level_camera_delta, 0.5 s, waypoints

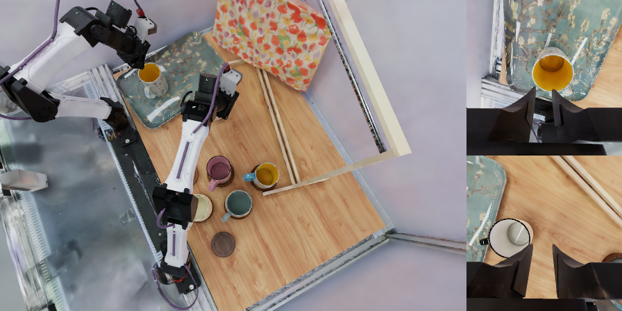R -23 777 367, 40 74 55, 82 -3 -56, 35. L -338 747 526, 26 91 32, 70 5 -71, 30. Camera 931, 0 97 23, 100 0 0

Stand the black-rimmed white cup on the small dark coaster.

R493523534502495496499 L493528533502504500501
